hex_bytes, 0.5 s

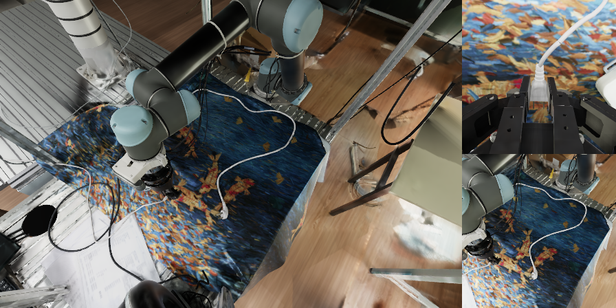R -199 696 223, -4 100 -6, -88 0 47, 20. Camera 761, 3 87 49, 100 -4 0

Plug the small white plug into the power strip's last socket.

7FD9DF72D684C94B5FFF0
